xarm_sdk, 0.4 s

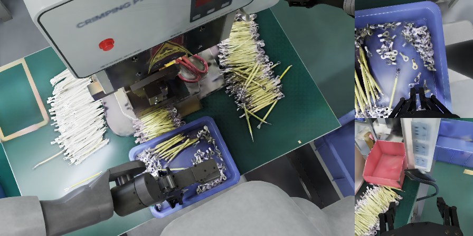R 474 -431 144, 77 32 -56, 38 -93 0, 72. L 194 12 15, -4 -35 -94, -100 10 0, 6. Camera 129 47 1061, 20 -10 -98, -45 -90 0
right.set_servo_cartesian([473.9, -431.1, 144.1, -179.8, -56.1, 22.2])
right.set_gripper_position(850)
left.set_servo_cartesian([194.0, 11.6, 15.5, 180.0, -20.4, -95.7])
left.set_gripper_position(71)

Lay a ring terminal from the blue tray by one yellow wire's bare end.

left.set_servo_cartesian([194.2, 11.8, 37.7, 179.9, -20.4, -95.5])
left.set_gripper_position(0)
